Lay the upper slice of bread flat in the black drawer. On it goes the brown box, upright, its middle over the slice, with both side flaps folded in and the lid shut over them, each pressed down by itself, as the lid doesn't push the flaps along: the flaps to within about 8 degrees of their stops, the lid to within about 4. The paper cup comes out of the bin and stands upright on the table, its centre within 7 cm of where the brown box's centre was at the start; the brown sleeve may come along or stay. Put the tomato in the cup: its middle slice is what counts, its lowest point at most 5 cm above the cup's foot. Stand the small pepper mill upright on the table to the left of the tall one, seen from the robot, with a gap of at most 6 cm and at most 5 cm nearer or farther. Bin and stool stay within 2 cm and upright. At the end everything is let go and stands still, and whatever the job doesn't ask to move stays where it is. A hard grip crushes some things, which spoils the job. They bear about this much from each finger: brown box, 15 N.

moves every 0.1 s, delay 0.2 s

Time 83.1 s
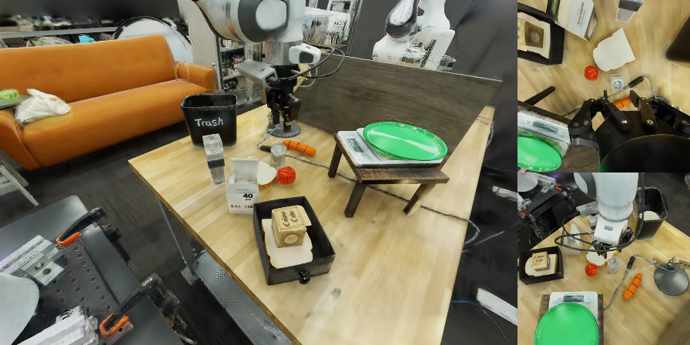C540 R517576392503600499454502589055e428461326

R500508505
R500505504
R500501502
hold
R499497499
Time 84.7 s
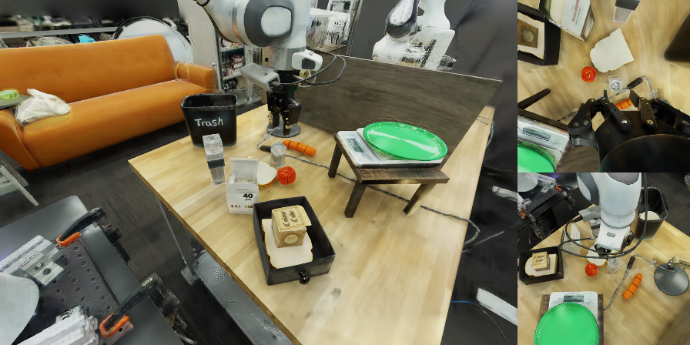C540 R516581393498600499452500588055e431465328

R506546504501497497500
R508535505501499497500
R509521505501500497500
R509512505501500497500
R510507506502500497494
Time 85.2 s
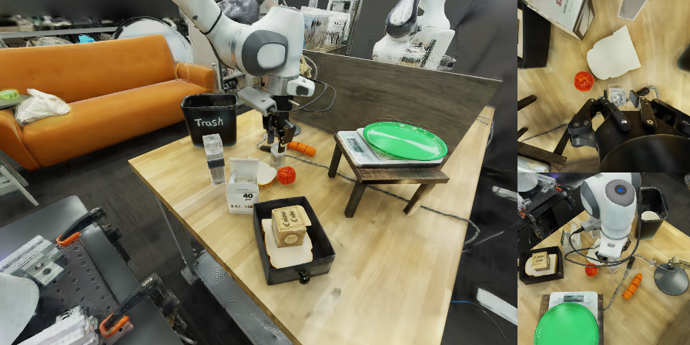C540 R514596392497600498449501586055e433470330

R510506506502500497494
R510507506502500497500
R509507506
R507507505
R505506504
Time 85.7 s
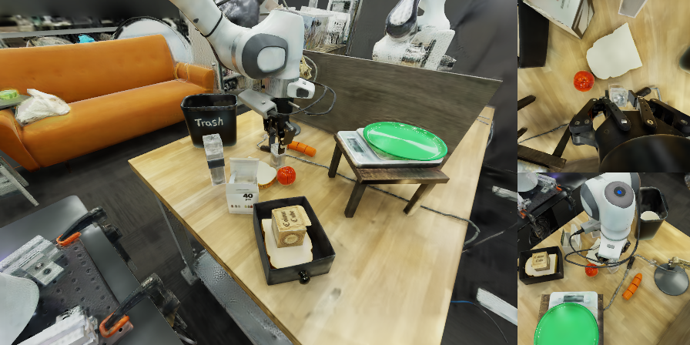C540 R515596393499600499449500586049e433471331

R503504503
R502502502
hold
hold
R500498499500500500471
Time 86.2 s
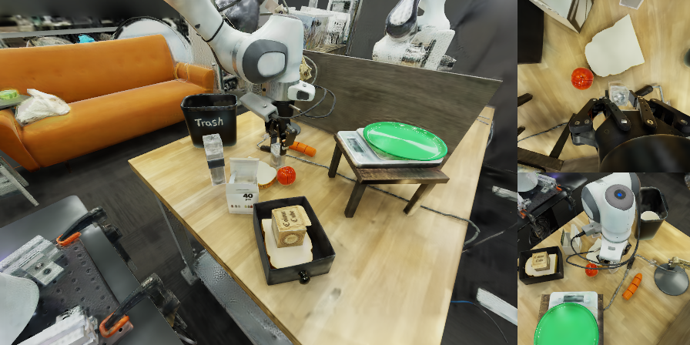C540 R516598394500600499449501586049e434472332

R499499499499500501471
R499499498499500501473
R499499498499500501482
R499499498499500501482
R499499498499500501482
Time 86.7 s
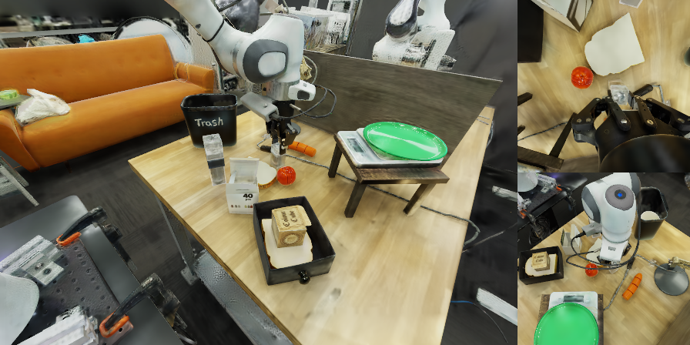C540 R517598394500600500449500586038e434472332

R498499498
R498499499
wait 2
R500476499
R501453500
R501433499
R499419496
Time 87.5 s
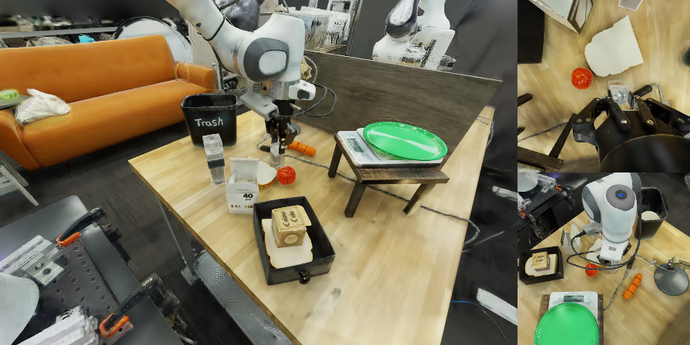C540 R516595395499600499449500586038e433471331

R497436494
R495460493
R494483493
R494498493498502498490
R494502493497502498490
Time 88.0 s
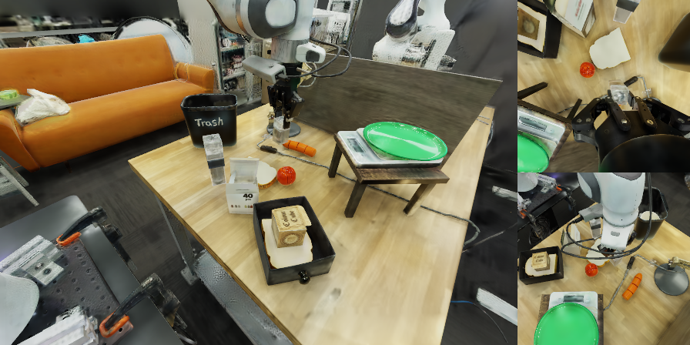C540 R518574396498600501448498585038e431464326

R495501493498502498490
R497499495
R499497497
R500496498
R501496499
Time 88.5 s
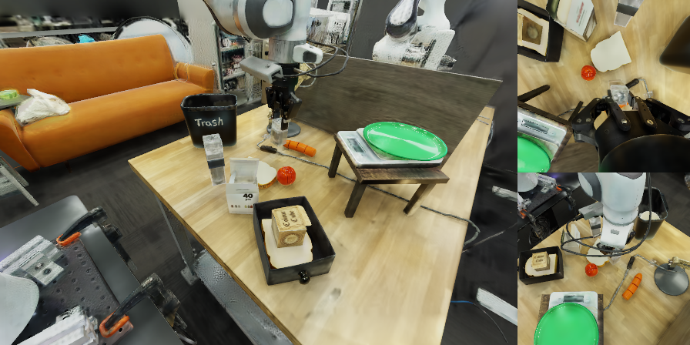C540 R516576394498600498449501586038e430463326

R500497500
hold
hold
hold
hold
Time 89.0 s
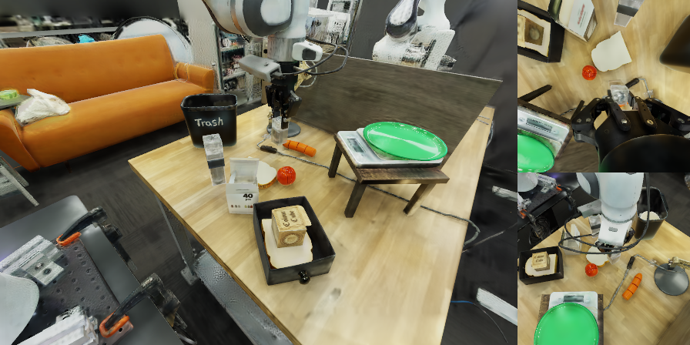C540 R516575394500600499450500586038e429462325

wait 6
R480481499500506500490
R459462497500513500490
R432445494500522500490
R410435490500527501490
R397446484500530502490
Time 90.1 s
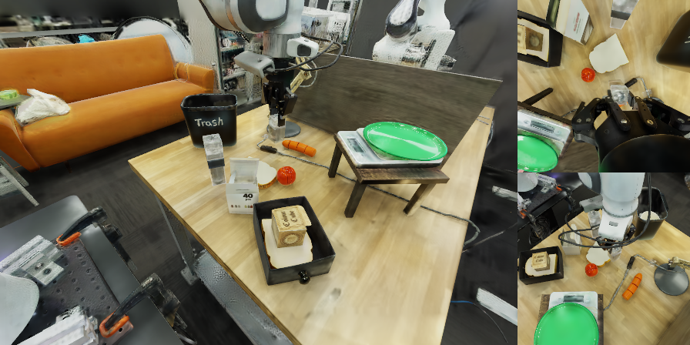C540 R510569395501600499458502591038e424457322

R391462478500531503490
R393484474500531503490
R398499474500532503490
R412511477501529502490
R425517481502526501490
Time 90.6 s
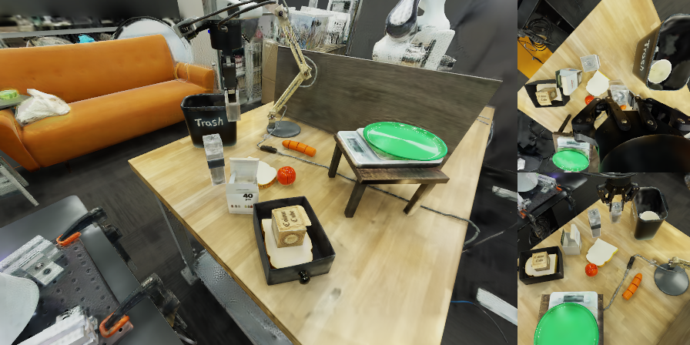C540 R474556393501600498494502600038e409442308

R449526485502518501490
R467532489502513500490
R486545492501508500490
R497557496501505500490
R502571500500503501490
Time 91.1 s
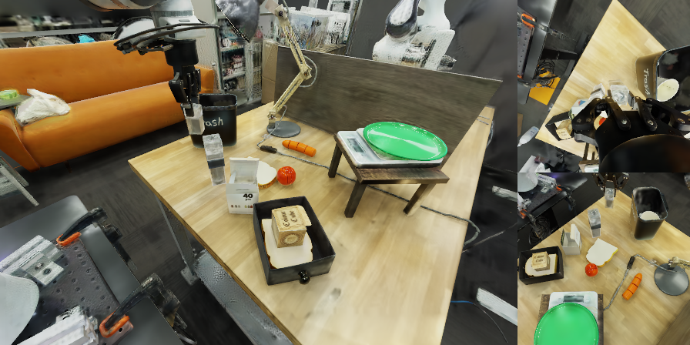C540 R453566389500600499516501599038e404439302

R504582503
R506575504
R508564505
R508544506
R508527508
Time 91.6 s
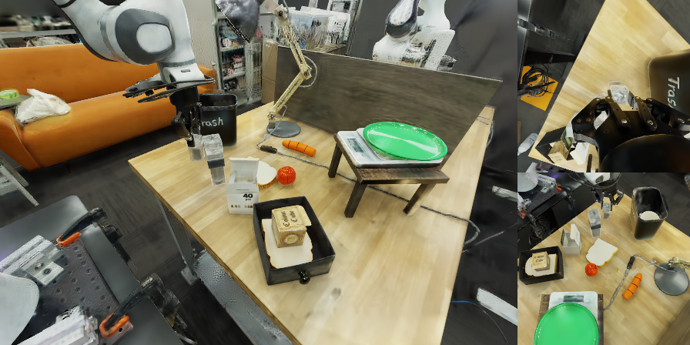C540 R451591386500600498518501598038e405444314

R508513510
R507505510
R507502509
R506501508
R505502507502500502514
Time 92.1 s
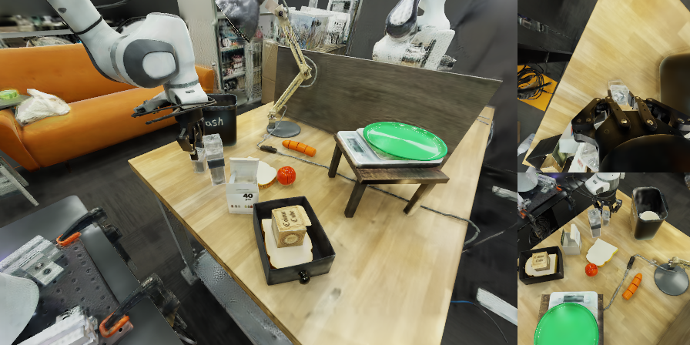C540 R452597387501600498518502598038e406449321

R505502506501500501514
R503503504500500501514
R501503502500500500507
R499503500
R498502499
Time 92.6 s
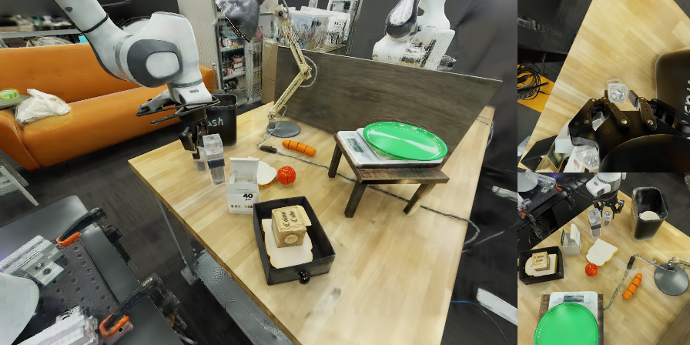C540 R454597389500600500518500598052e406449321

hold
hold
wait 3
R500470499
R500442499
R499422498
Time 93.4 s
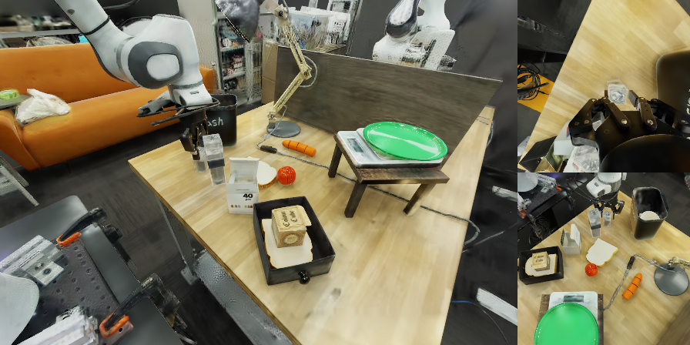C540 R454598389500600500518500598052e406448319

R497410495
R494431492
R494457489
R494482487497502501500
R495497486496502500500
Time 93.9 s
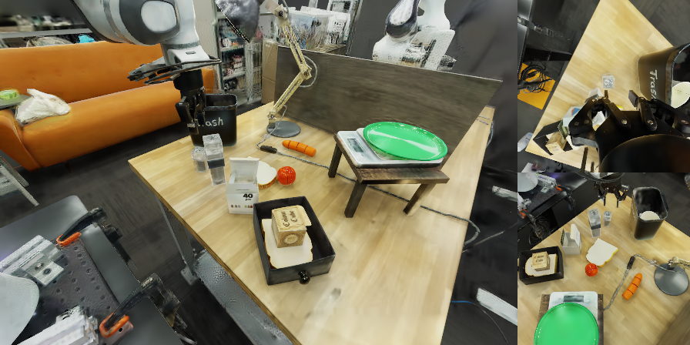C540 R455573392499600503517497599052e405441308

R496502487496502499500
R497501490497501499500
R498498495
R499496498
R500495499
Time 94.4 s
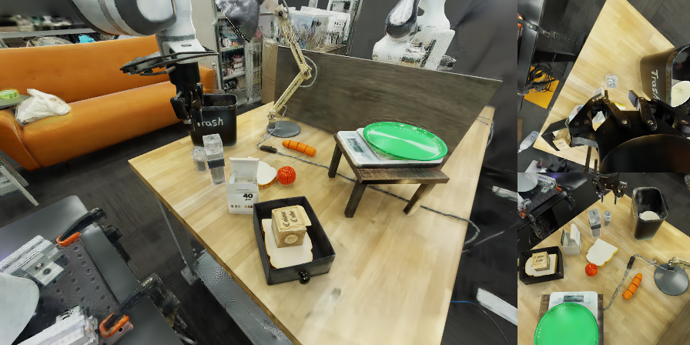C540 R453574389500600499518501598052e404440305

R500495500
R500497500
hold
hold
hold
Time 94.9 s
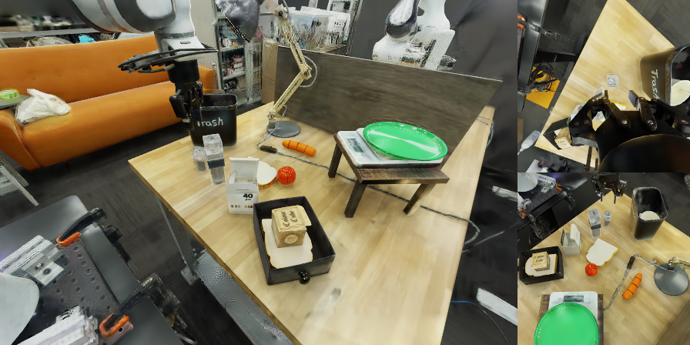C540 R453572389500600499518501598052e404440304

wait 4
R502487522500512499500
R504474542499525498500
R506469572498541496492
R509471594497551494492
R512486603496555494487
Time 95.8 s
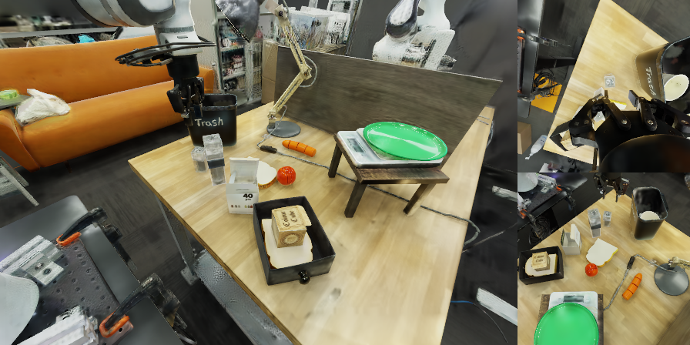C540 R453566395500600500537500593050e404441308

R514502604495555494494
R513514590495546495488
R512518577496537496493
R509517554497523497493
R506513535498513499500
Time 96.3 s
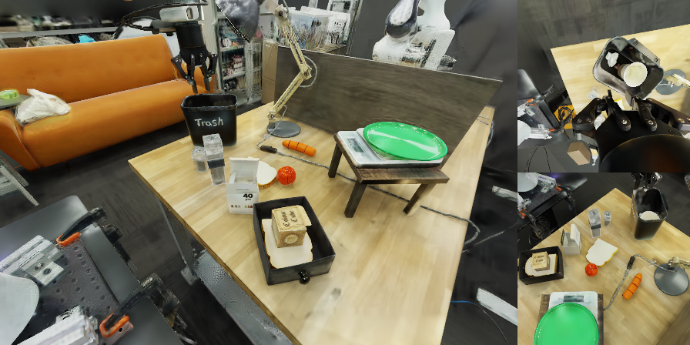C540 R455559425505600495585499553032e402451324

R503509522499507500500
R501506514500504501500
R499506511
R498507509
R498508508
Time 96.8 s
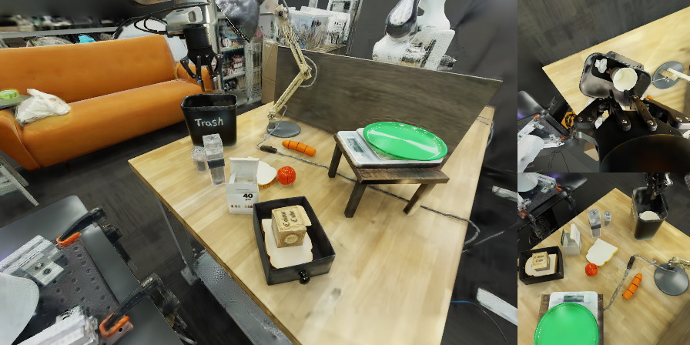C540 R457561432507600493590497544030e402460333

R499507506
R500505503
hold
hold
R500497499
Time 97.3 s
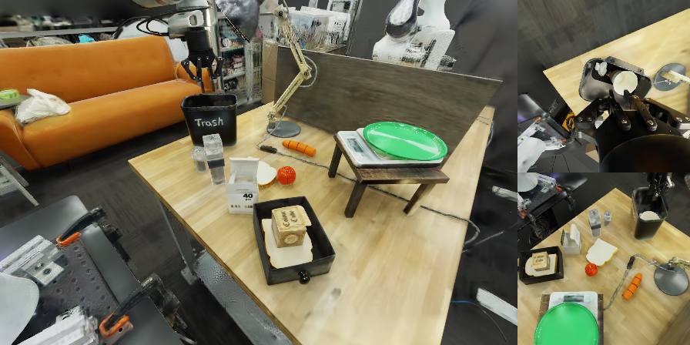C540 R457563434506600493590498543030e402462335

R499497498
R499498498
R499499498
R499499498
R499499498
R499499498
R499499498
R500521495500499501500
R502543493
R504557492500498501500
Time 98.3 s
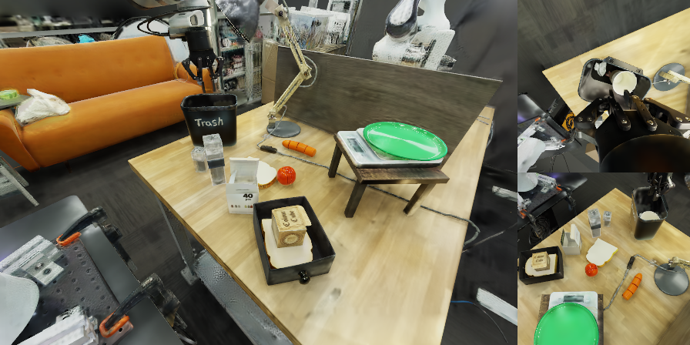C540 R457563434505600493590498543030e402463336

R506565496
R506557499501497499500
R505547502502498499500
R504533505502498499500
R503525506503498499500
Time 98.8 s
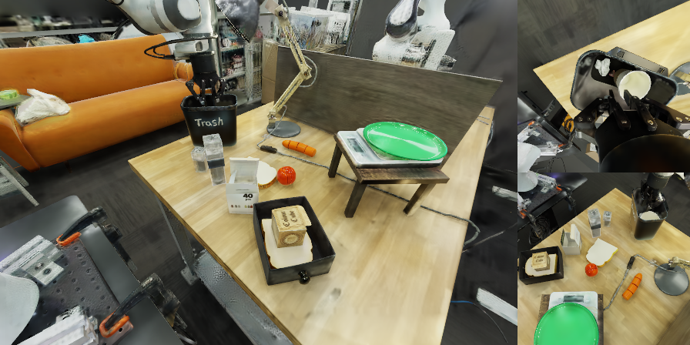C540 R458581429504599490590501543030e402466339

R503517507503498499500
R502513507503499499500
R502510507503499500492
R502509507503499500492
R502508506503499499494
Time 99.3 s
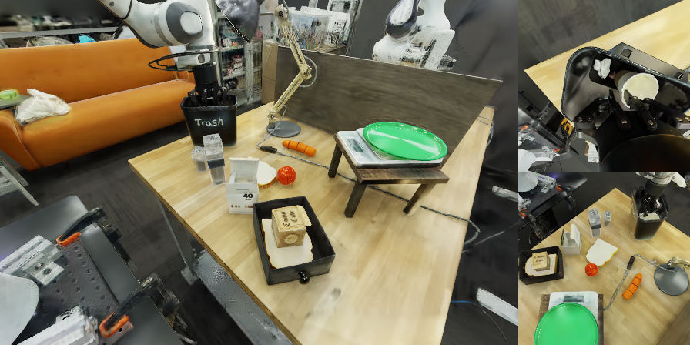C540 R458586429504599490590501544028e403469341

R502508506503499499500
R502508505
R501506502
R501503501
hold
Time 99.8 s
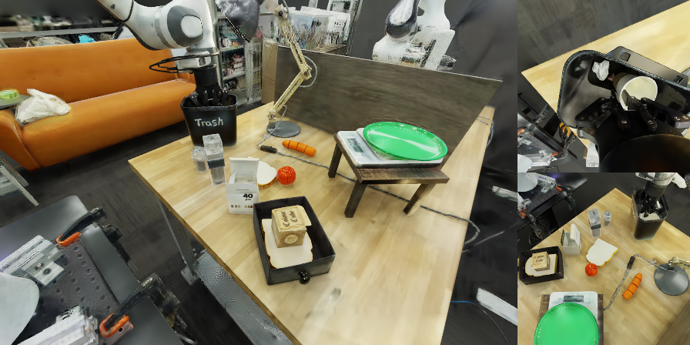C540 R459588431505600492590499544021e403470341

hold
hold
R499499500500500500478
R499499500500500500478
R499499500500500500481
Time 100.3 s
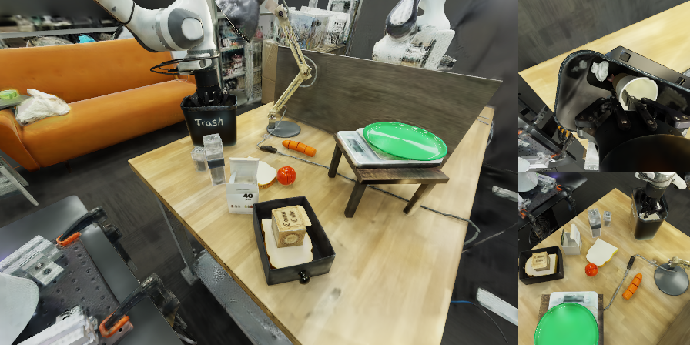C540 R459588431505600493590499545019e403470341

R499499500500500500491
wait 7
R498484495
R496469492
R490448489
R484431485
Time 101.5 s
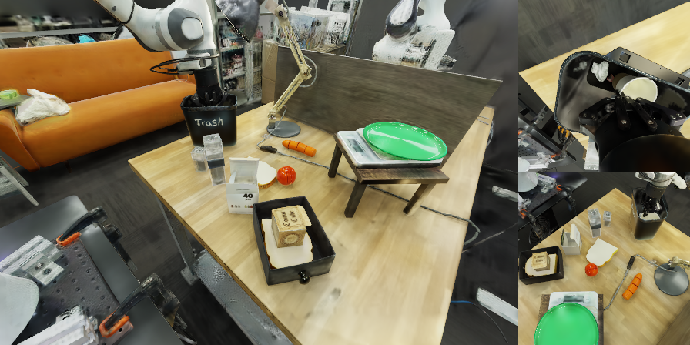C540 R459587432505600494590498545004e403468340

R478422482
R474420481497501500497
R475423481497501499497
R478427481496502499497
R485437482496502498497
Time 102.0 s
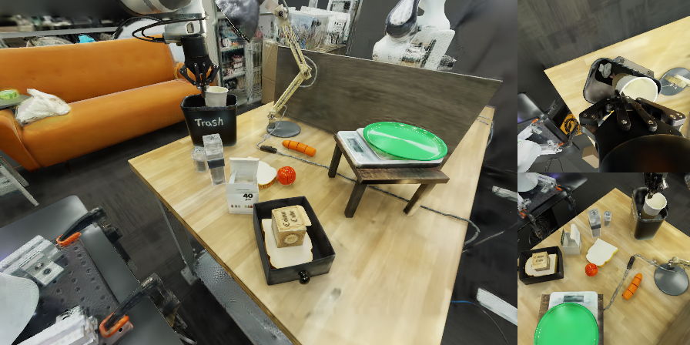C540 R451561431503600496589499547004e400457331

R492445484496503498497
R499464488497503498497
R504480491497503497497
R506492493496503497497
R506498493496503496497
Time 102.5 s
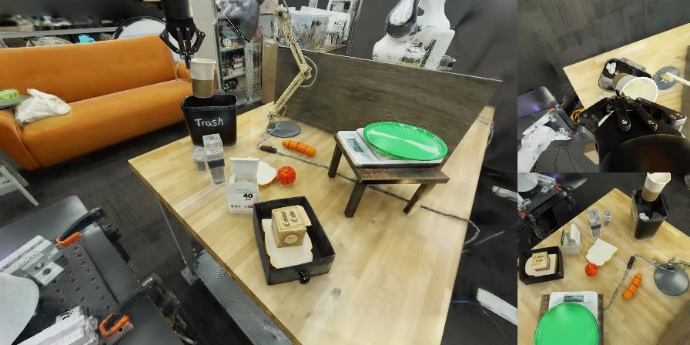C540 R446542429502600496588500547004e399450323

R506499494496503497497
R506499495496503497497
R505499496497502497497
R504499499498501498497
R502499502
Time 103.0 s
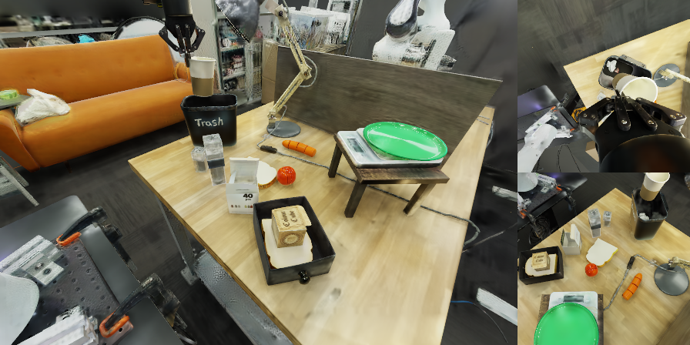C540 R447542427503600494589500545004e399449322

R502500503
R502501503
R502502502
hold
hold
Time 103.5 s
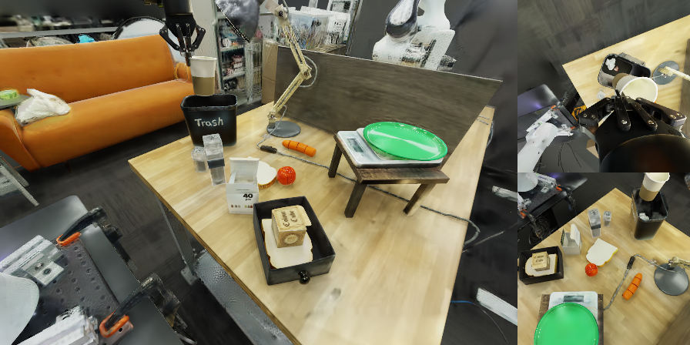C540 R447541427505600493589499545004e398450323

hold
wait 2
R492496473502486500497
R491496471503485500497
R482493445505472501497
R473491424508461502497
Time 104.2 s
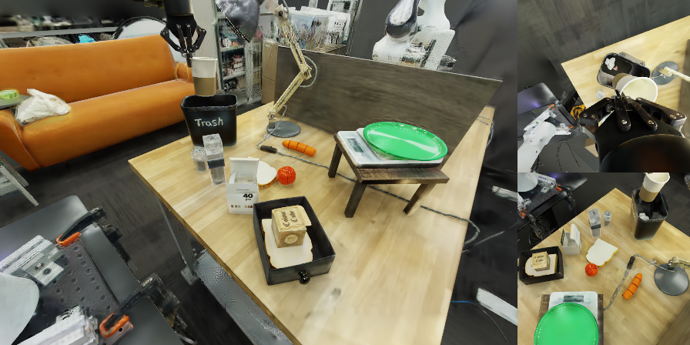C540 R448542425507599492586498550004e399447319

R466491404510452503497
R461498400511452505497
R458505404511455506497
R458524416511459505497
R461540428511463504497
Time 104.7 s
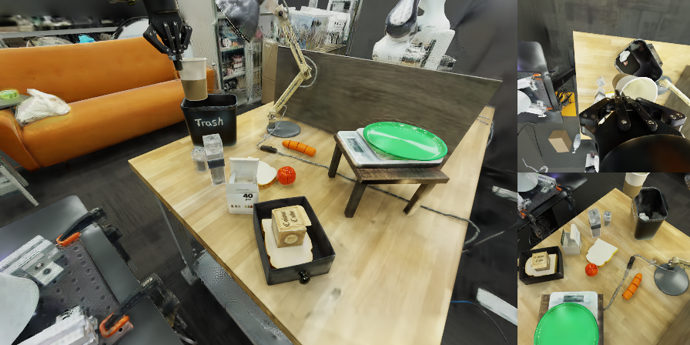C540 R444539400508600499554496584004e401437295

R466560437510467503497
R471574442509469503497
R476580451508474502497
R480580458508477502497
R485575473506484501497
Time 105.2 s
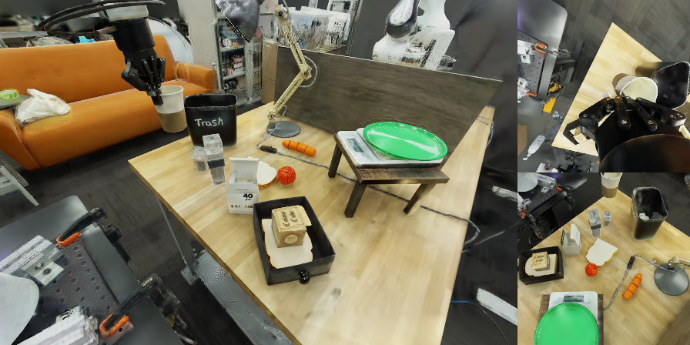C540 R435560377503600508519491598004e405434276

R490572485505490500497
R494560498503496500497
R499551504502499498497
R503537506501499497497
R506526505501499496497
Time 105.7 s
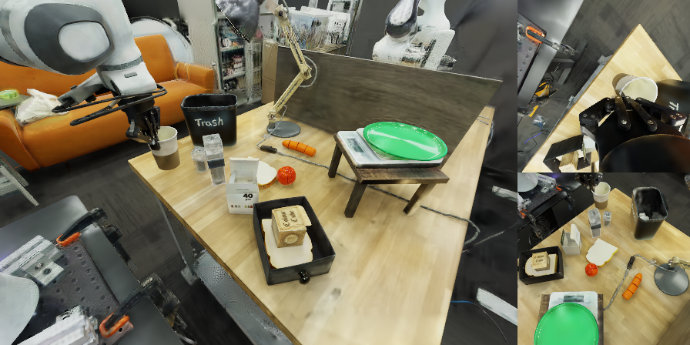C540 R430584370497599513508487599004e404435287

R506514505501498496497
R504507504502498497497
R503502503503498498497
R501500502503499498497
R501499501503499498521
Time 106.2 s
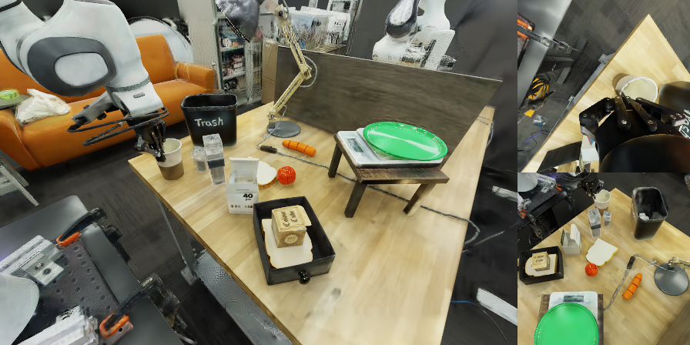C540 R431590371499599511508489599004e398437300

R501499500502499498521
R501500498502499499519
R500501497501500499510
R500501496
R500500496
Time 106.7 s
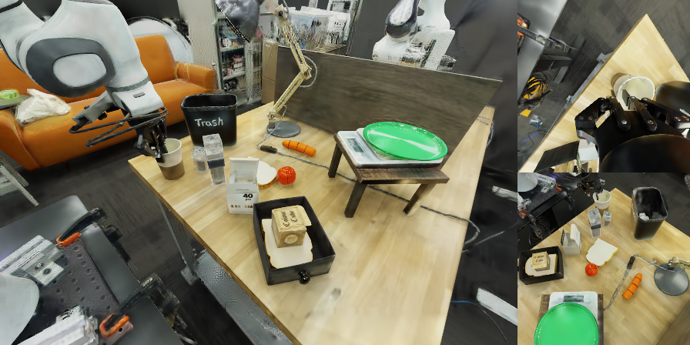C540 R431590372500599514507486599025e398438301

R500500498
hold
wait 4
R499477497
R499456495
R498441491e536485407
